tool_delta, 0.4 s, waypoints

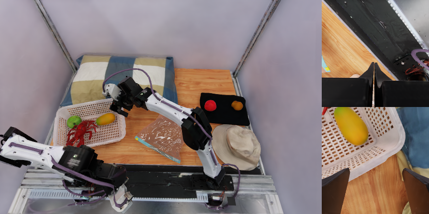R -186 755 493, -70 66 29, 21 -19 96, 84. L -141 718 127, 38 92 -10, -68 20 -71, 0. Camera 919, 2 84 54, 100 -2 0

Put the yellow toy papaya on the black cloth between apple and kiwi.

R537454568518509477500 L500500500
